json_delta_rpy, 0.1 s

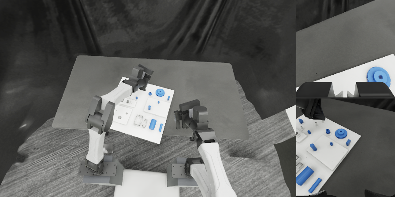R 246 -201 138, 72 26 -64, 34 -94 0, 74. L 503 7 67, 62 -44 -65, -58 -82 0, 7. Camera -92 -14 961, 49 0 -87, 2 -100 1

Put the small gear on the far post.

{"left": {"position": {"x": -7.3, "y": -3.0, "z": -3.0}, "rotation": {"roll": 0.0, "pitch": 0.0, "yaw": 0.7}, "grip": 0.53}}
